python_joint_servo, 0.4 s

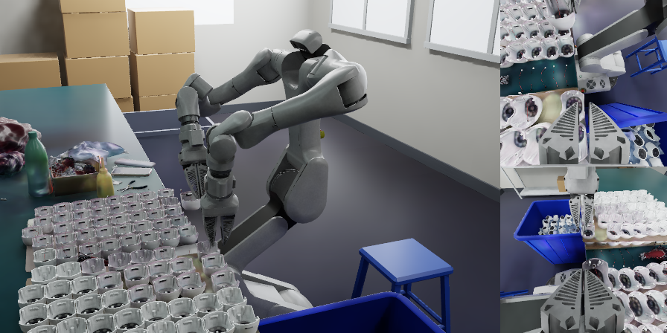R joints -37 -36 -52 -130 25 -79 47, 142 94 155, 4 57 -82, 100 -7 0, 3. L joints -47 80 152 -113 -20 14 -62, 150 311 106, -3 -24 -97, -99 14 0, 23. Base. Camera 548 1662 847, -32 -88 -34, -94 34 0
right.servo_j([-0.654, -0.624, -0.907, -2.274, 0.438, -1.385, 0.821])
right.gripper.move(0.003)
left.servo_j([-0.819, 1.392, 2.656, -1.973, -0.344, 0.248, -1.083])
left.gripper.move(0.023)
base.move(0.000, 0.000, 0.000)

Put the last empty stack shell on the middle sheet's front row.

right.gripper.move(0.000)
left.servo_j([-0.801, 1.320, 2.726, -1.937, -0.392, 0.208, -0.990])
left.gripper.move(0.024)
